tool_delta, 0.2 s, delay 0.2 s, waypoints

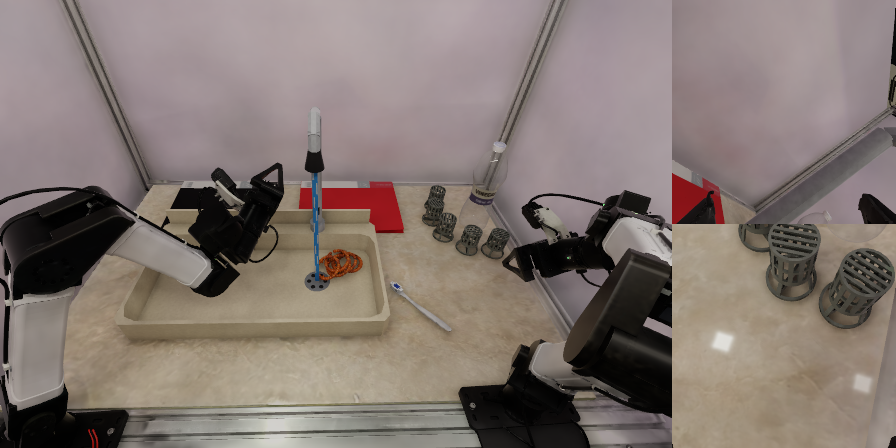R 420 504 473, -21 76 61, 94 -2 34, 91. L -126 392 590, 30 -33 89, 35 -83 -43, 77. Camera 638, 2 66 75, 100 -2 0

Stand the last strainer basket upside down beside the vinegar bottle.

R500486497502502502501 L500500500500500500501
